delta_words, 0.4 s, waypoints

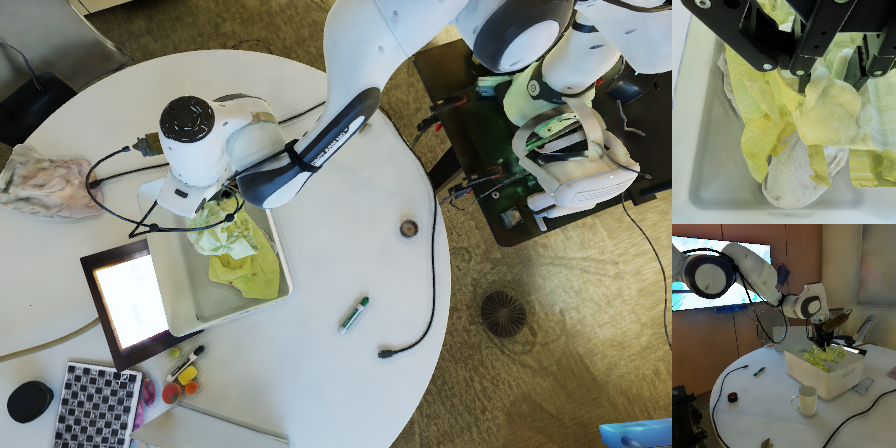R -287 733 187, -27 96 -8, -90 -28 -34, 31. Camera 949, 0 98 19, 100 0 0

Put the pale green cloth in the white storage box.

R left 7 down 88 near 1 tipnear 1 tipleft 1 close 31
